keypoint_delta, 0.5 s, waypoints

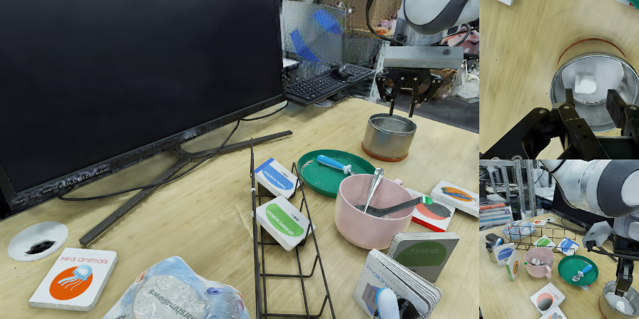R 398 303 710, 14 99 7, -92 10 38, 38. Camera 432, 1 54 84, 100 -3 0

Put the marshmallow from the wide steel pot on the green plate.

R500506518503500495497500505
